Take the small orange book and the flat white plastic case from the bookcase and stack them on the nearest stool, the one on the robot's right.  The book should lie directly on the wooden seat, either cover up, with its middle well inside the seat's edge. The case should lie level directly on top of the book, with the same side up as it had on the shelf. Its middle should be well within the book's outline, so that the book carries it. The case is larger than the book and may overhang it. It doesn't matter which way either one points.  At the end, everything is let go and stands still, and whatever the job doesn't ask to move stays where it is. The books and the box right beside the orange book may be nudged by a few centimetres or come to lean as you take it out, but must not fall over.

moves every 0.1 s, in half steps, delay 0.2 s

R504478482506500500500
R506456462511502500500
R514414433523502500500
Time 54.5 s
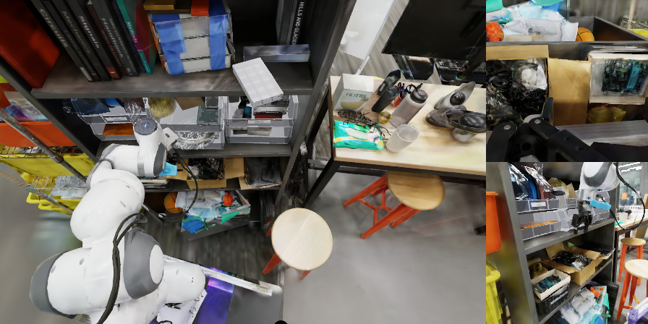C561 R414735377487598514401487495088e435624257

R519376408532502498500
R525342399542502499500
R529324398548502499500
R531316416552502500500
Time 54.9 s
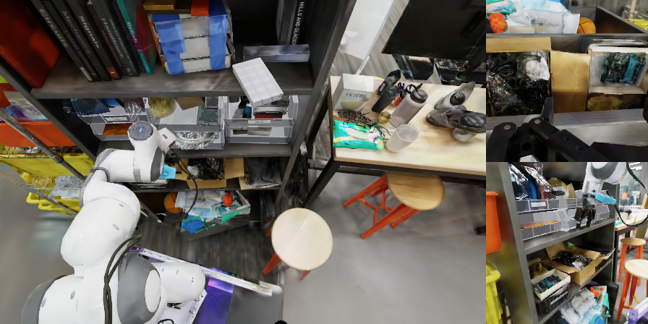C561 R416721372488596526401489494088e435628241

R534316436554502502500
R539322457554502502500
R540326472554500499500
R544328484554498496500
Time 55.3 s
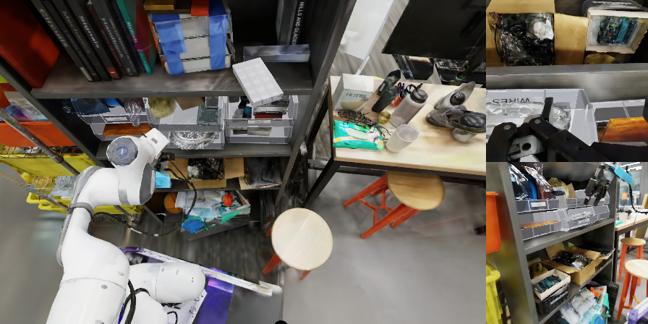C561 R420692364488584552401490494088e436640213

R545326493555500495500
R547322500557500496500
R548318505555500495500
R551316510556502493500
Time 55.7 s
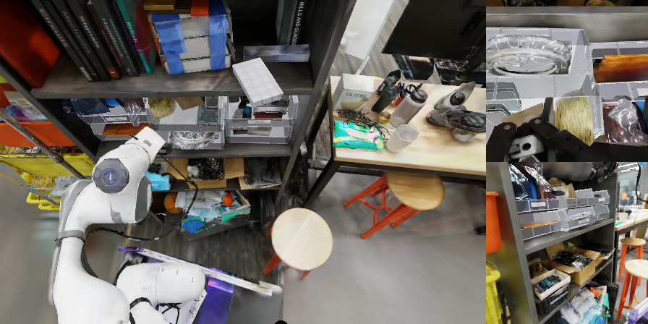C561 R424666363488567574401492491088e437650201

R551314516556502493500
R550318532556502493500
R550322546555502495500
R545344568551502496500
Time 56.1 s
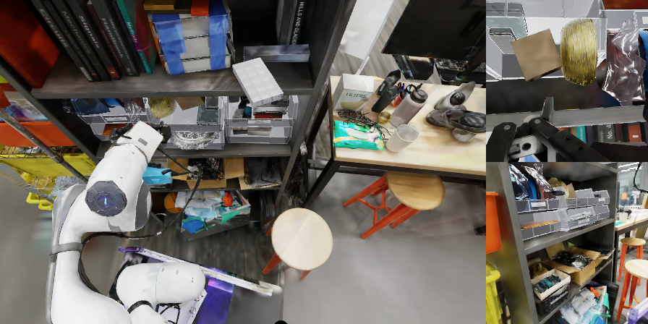C561 R431638364489542590401495491088e438653199

R537364588547500498500
R526398591537498496500
R519424587528498497500
R511450563517498497500
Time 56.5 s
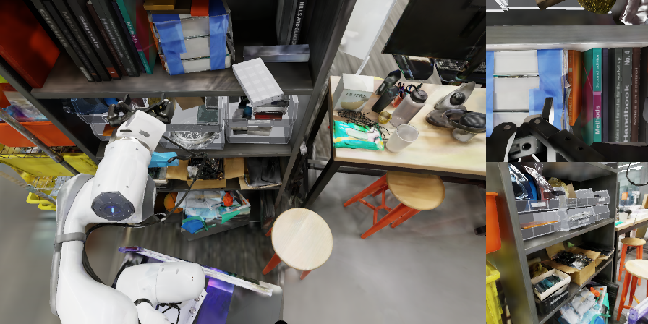C561 R437617372492517598400498492088e441648204

R506466539508498497500
R503474520506498497500
R503478508504498496500
R503480503
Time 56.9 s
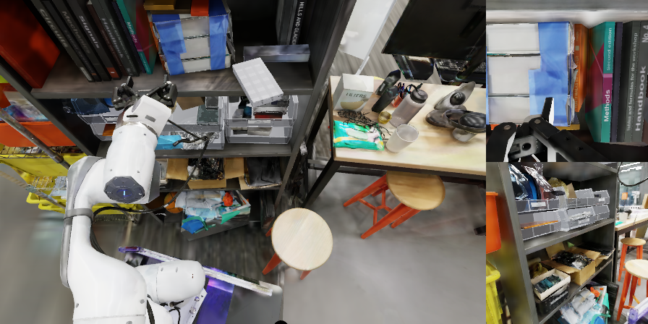C561 R438613379492512599400498492088e445642211

R503484503
R501488504
R501494504
R500498506
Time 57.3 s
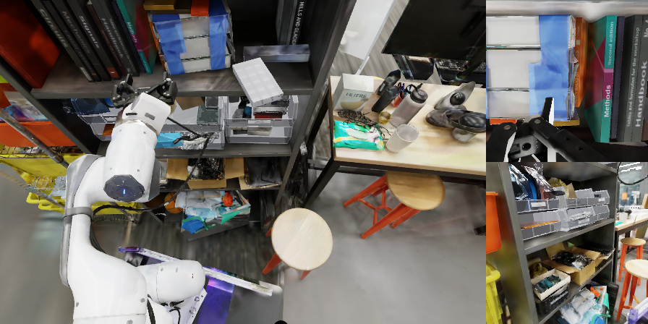C561 R438611379491511599400500491088e445641211

R500500506
hold
hold
hold
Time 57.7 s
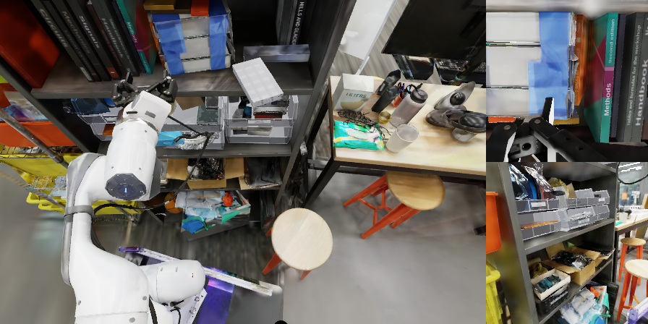C561 R438611380491510599400500491088e446641212

hold
hold
R499494510503500503482
R496490521506500503482
R495488534507500501468
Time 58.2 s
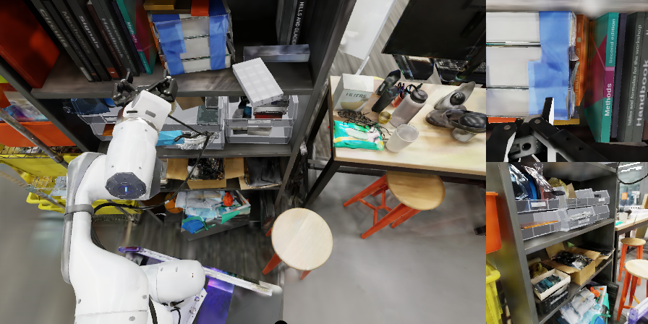C561 R439611380491510599400500491086e446640213

R495488543507500501477
R495486548507500501468
R497484550507500504476
R495482548507500504467
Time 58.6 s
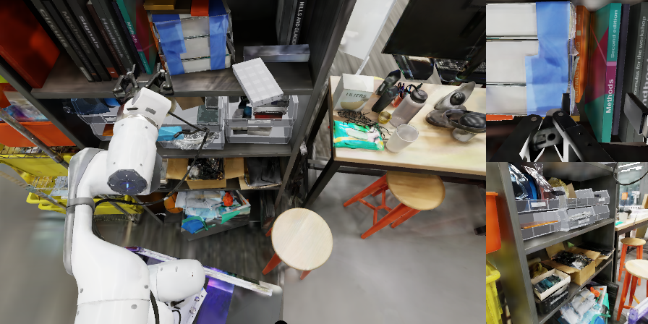C561 R438609384491506599400499491049e447638217

R495480548509500503476
R495482551507500501471
R495482557507500501480
R496486559504500501489
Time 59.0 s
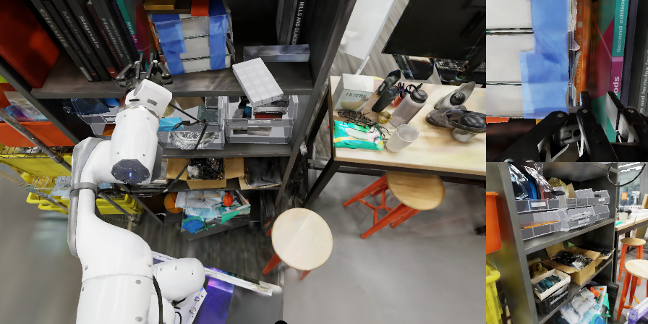C561 R437607391491502600400498491013e449633224

R494490561
R496492559
R494492558
R495492554
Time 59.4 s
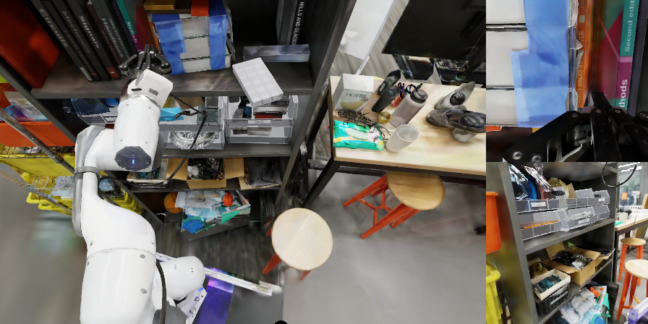C561 R436606399491500600400498491001e450630232

R495492551
R498490537
R499490521
R504490510503500500514
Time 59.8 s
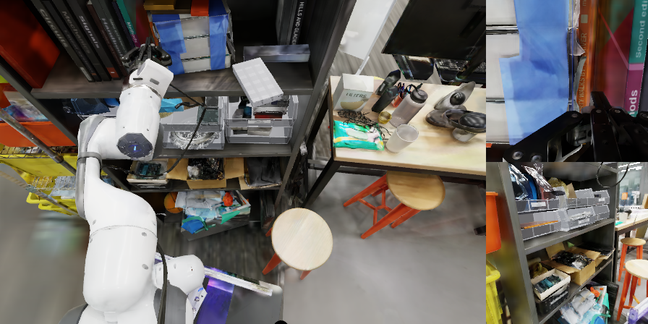C561 R436607407491500600400498491001e449628239

R510492504503500500511
R514494500500500500518
R517494500500500500509
R517494500500500500517
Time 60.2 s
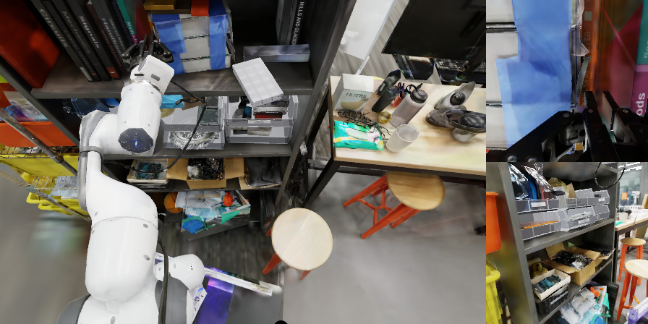C561 R436606408491500600400498491015e450627242

R527496501500500500509
R528496499500502500508
R534498499
R532498498
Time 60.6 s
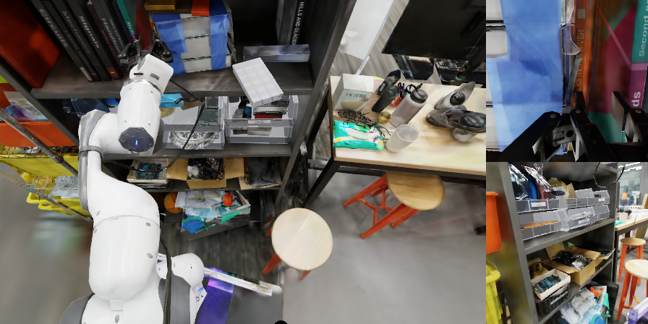C561 R435605409489499599401497489032e451627242

R532500498
R532500498
R532500498
R525500497
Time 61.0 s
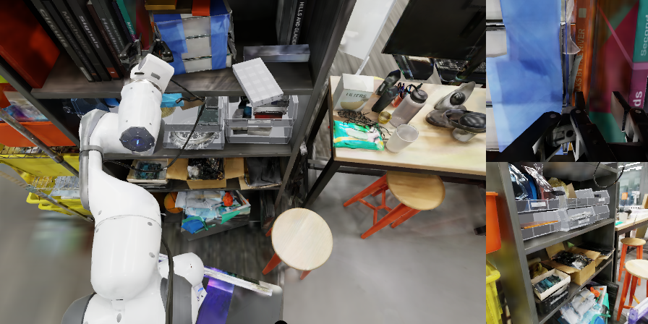C561 R436605409490499599401497490032e452627242

R517502497
R506502497
R500504497
R500504497
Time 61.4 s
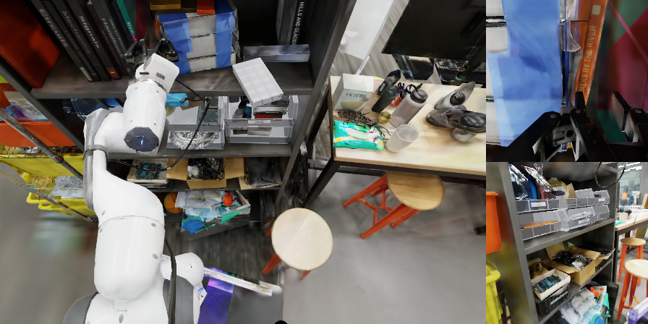C561 R439605409491499600400498491032e452627242

R500504497
R499504499
R499504499
R497504497
R497504497
R496504499
R496504499
R496504499
R496504499
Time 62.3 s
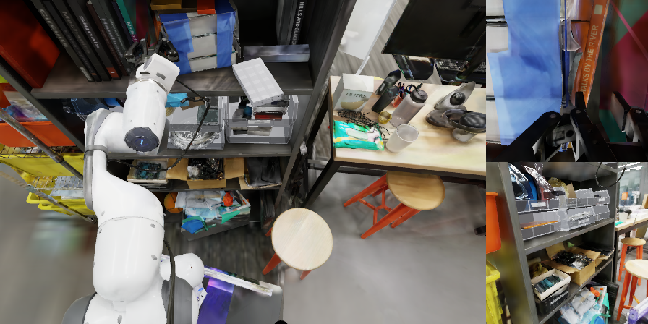C561 R439605408492499600400498492032e452627242

R489522497
R480540495
R480562495494498500500
R479570493493498499500
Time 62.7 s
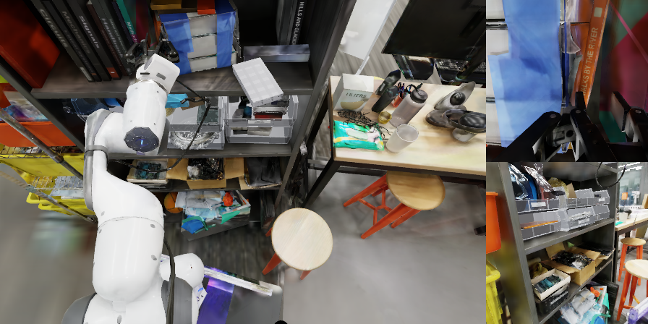C561 R439606409492500600400497492032e451627242

R481570490494498500500
R479564491494498500500
R486550492
R493536493
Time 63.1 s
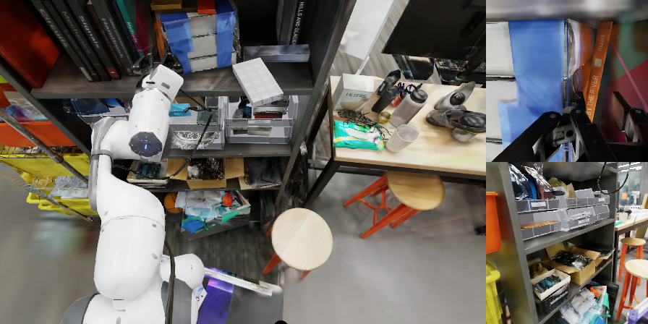C561 R440620409492508599400497492032e451627241

R494524494
R493524496
R494524497
R493524499
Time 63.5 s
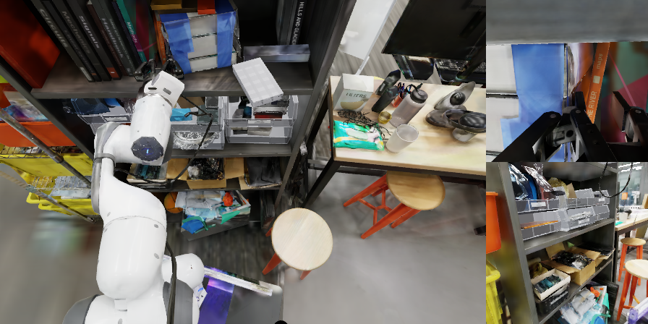C561 R440621408492507599400497492032e452628241

R493524499
R494522500
R494522500
R494522500
R494522500
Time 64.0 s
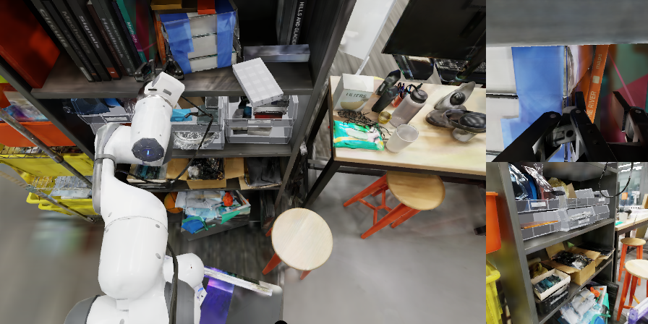C561 R440621408492506599400497492032e452628241

R494522500
R494522500
R494522500
R494522500
R497510500
R500498500
R501496501499498501506
R504496501499498501506
R504496507499498501505
R502498513
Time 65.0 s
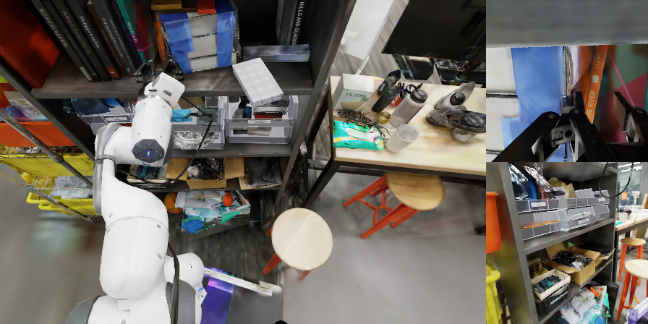C561 R440621408492506599400497492038e453628241

R499500521
R498500531
R495500540
R492500548
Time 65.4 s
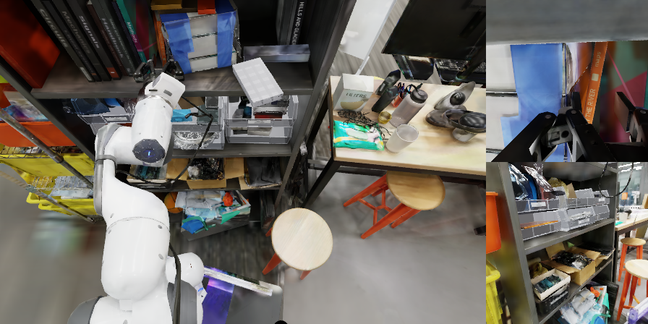C561 R440621408491506599400496491039e454628241

R491500553
R488500553
R490500545499500499494
R488500538499500499494
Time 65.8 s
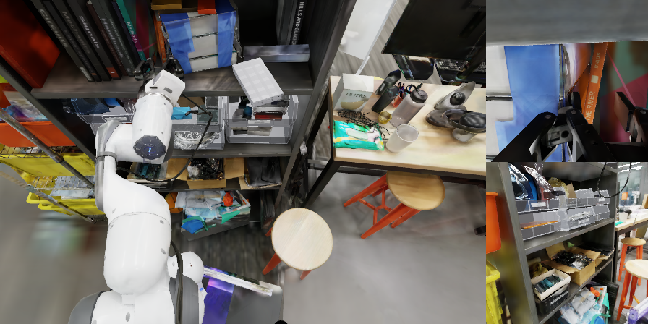C561 R439621411491506599401496491039e454627243

R489500531500500500463
R489498526500500500467
R488498524500500500471
R483490520501498501480
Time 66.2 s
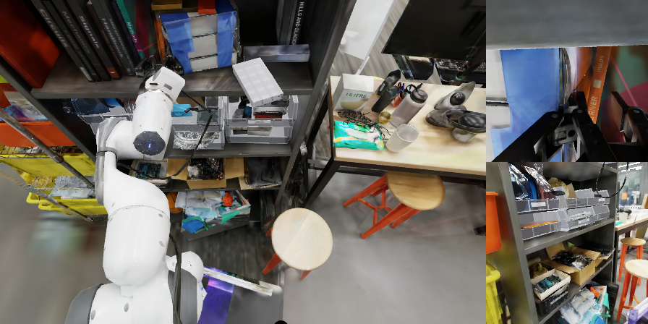C561 R440622413491507599400496492020e453627246

R479486516503498500487
R480486515503498500487
R482486510503498500487
R486486506
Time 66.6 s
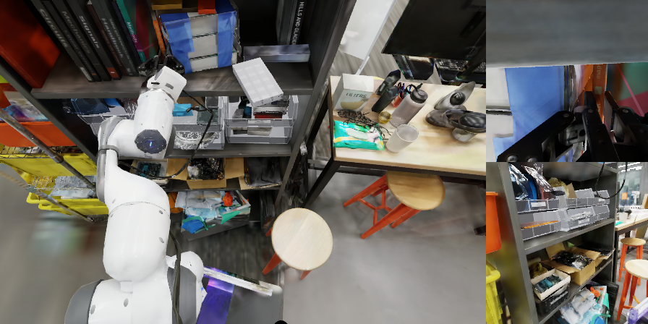C561 R439623415492508599400497492013e453626247

R490486504
R490486504
R492488503
R497490503
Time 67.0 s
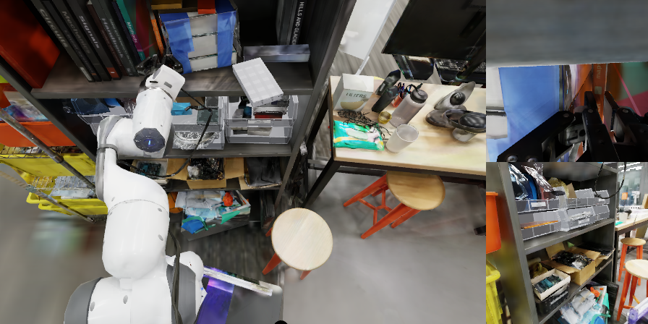C561 R438622415491507599400497491013e452626248

R503492500
R506494497
R507496493
R507498493
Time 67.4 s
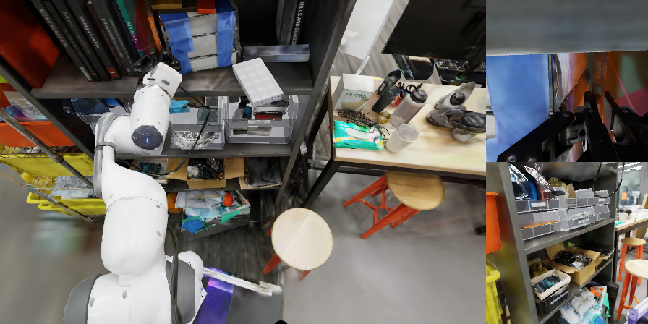C561 R437621416491507599400497491013e452626249

R506500494
R506500494
R506500494
R503502494
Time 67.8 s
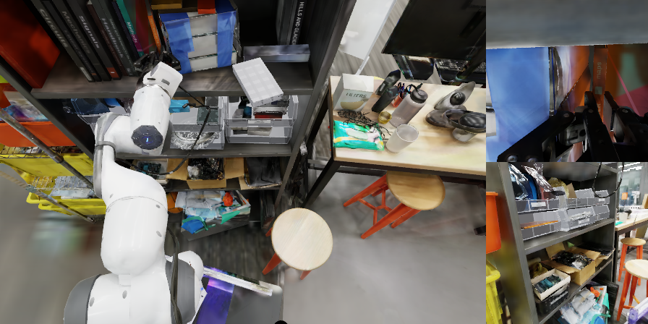C561 R437621416491506599400496491013e452626249

R503502494
R500502494
R500504494
R500504494
R500504494
R500504497
R500504497
hold
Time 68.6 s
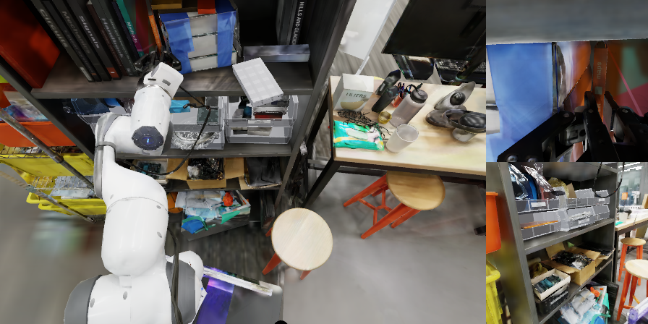C561 R438620416491506599400496491013e452626249

hold
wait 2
R501494479
R503484459
R505476419
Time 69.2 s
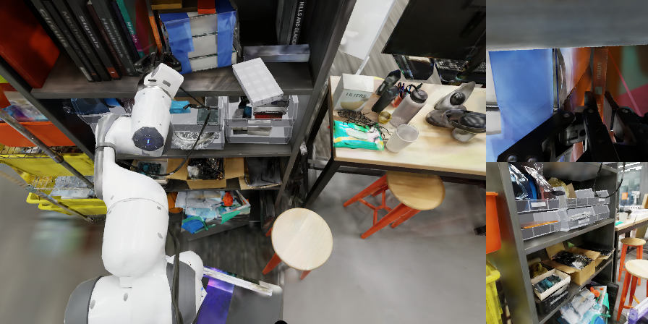C561 R438621415491506599400496491013e452626247

R506474387
R507476363
R507478349
R507480343496496501490
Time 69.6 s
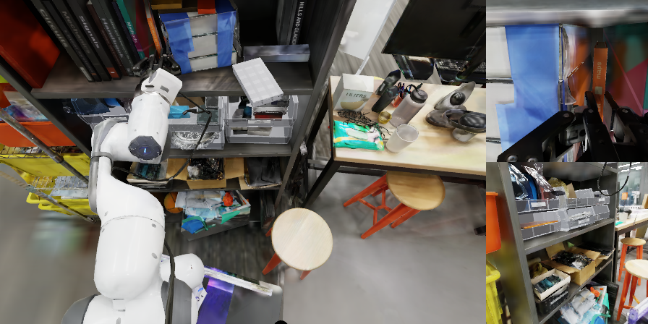C561 R440616404492505600400497493013e451630236

R508484341494498503490
R515484334487498502490
R522484327482500502490
R536494318475504501490
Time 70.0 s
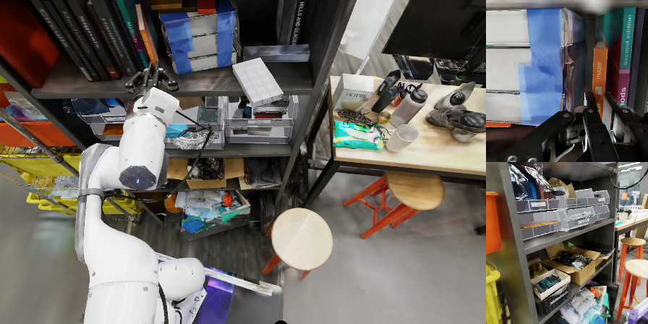C561 R441612385492505600400498492013e449638217

R549504314467506499490
R567534323458512498490
R583554336452518495490
R601578366446522495490
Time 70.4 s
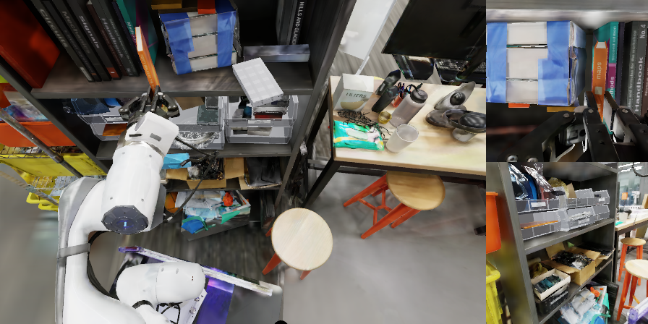C561 R447610359493518598400500493013e441656197

R612596392443526495490
R617612424440526493490
R619622448439526491490
R620628471439526488490
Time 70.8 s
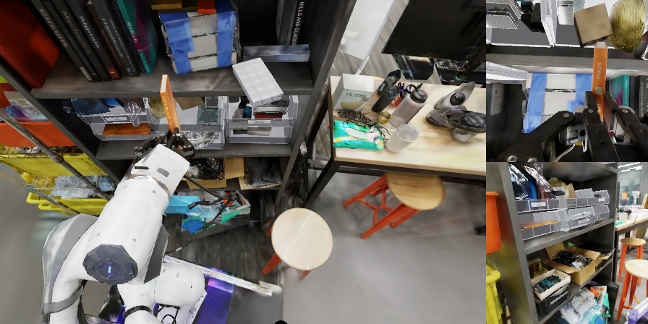C561 R462626336505547588400505503013e429668189

R623632485440526487490
R625640503439528486490
R625648512439528486490
R623652519440528484490
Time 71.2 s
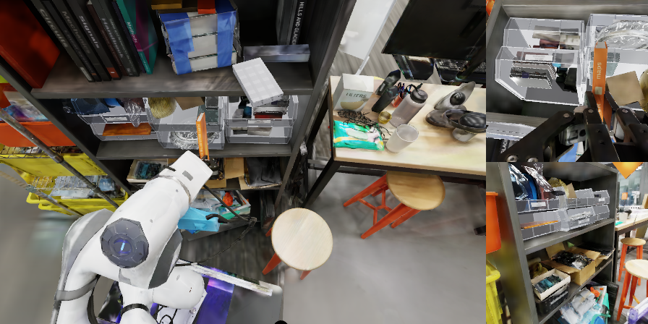C561 R475644331518567572402514512013e424666192

R619654523442528483490
R614654526446526478490
R611652532449526476490
R608654532451528473490
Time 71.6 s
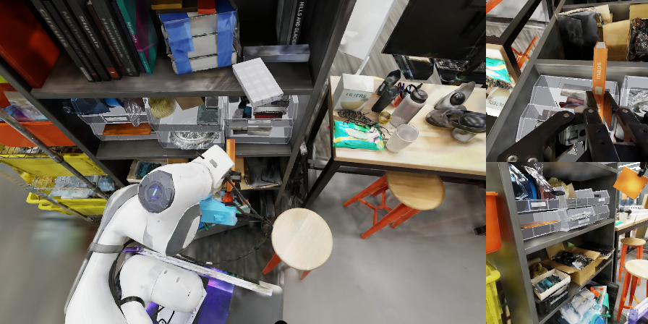C561 R493671332533584543406528518013e418653203

R604654530451530473490
R601658528454530470490
R597660526456530468490
R590664525460528470490
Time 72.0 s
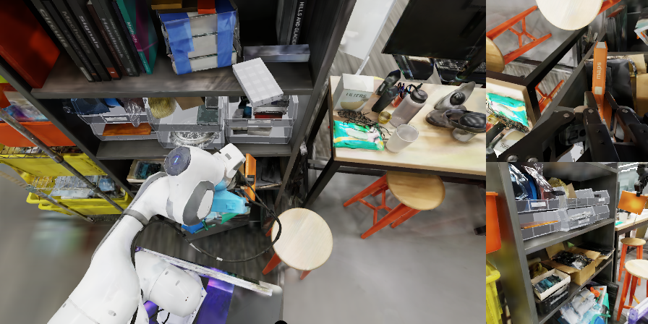C561 R506695335549586516413546519013e416639221

R583668524463524472490
R573674523470520474490
R567676520475516476490
R561680514481512479490
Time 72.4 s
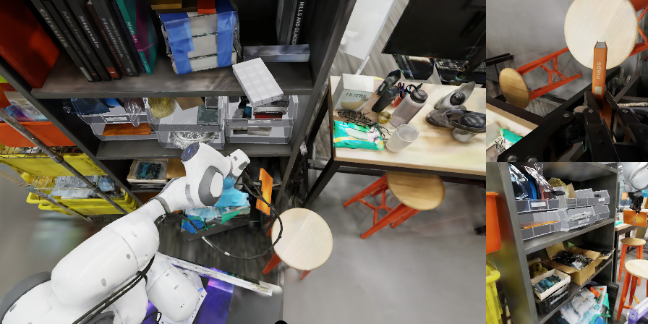C561 R517720335562577490424563516013e421628245

R558682512485508478490
R558682509491504478490
R560682510495502476490
R559684504498502476490
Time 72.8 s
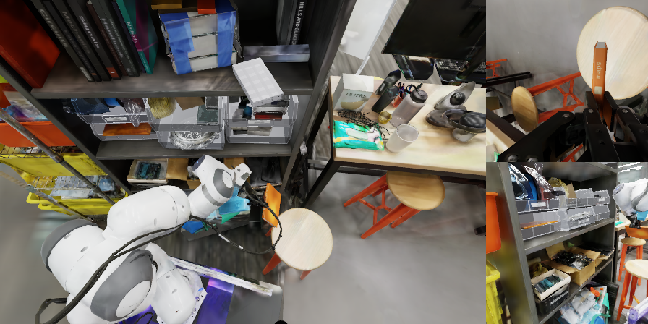C561 R523744332570568480432573511013e434625266

R561684503501500473490
R559688502502498472490
R557692499504498470490
R551696496505496469490
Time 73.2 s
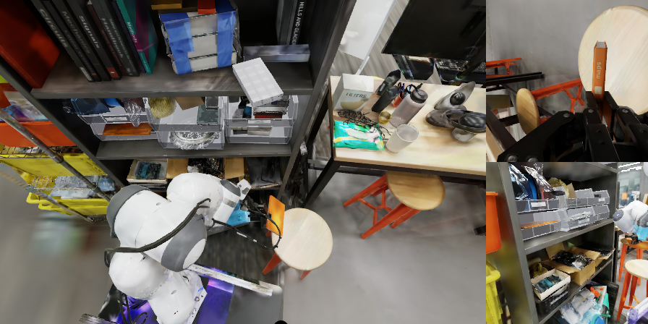C561 R530773328579558480442581506013e460633288

R545700499505492466490
R537690502506490467490
R533678506508490469490
R529644511508492474490
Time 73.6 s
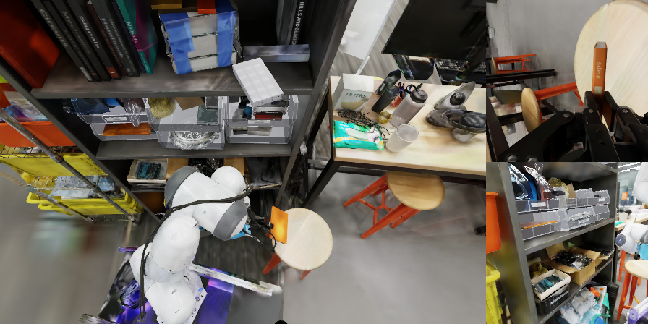C561 R534799324586548482452588504013e478652306

R526610514507494479490
R524564515508494483490
R523530517508496486490
R522506515507496487490
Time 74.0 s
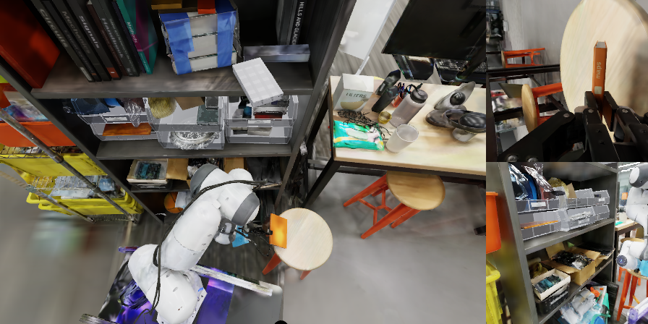C561 R535819323590542485458591503013e486671318

R520494514505496489490
R516492512507496490490
R514492511505496491490
R510496507504498493490
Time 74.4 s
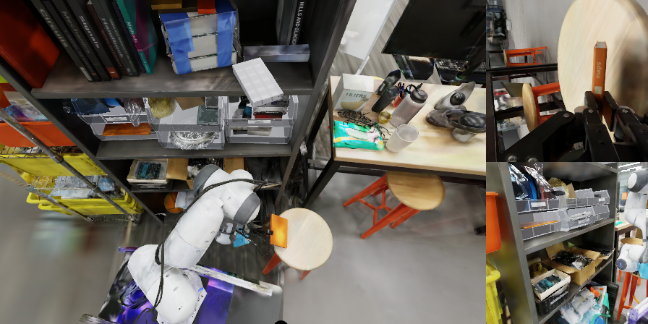C561 R536820324590541485460591504013e487675320

R506500506503498494490
R503502503
hold
hold
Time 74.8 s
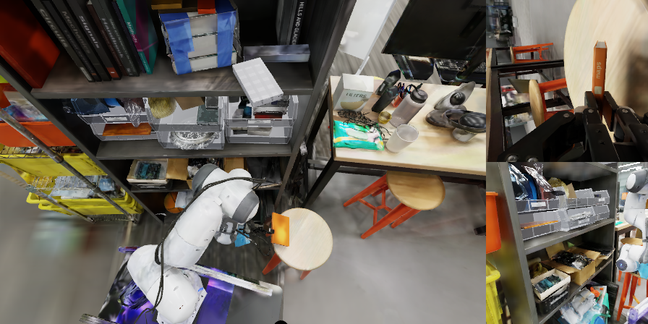C561 R538819325592538487463593505013e486675321

hold
hold
hold
hold
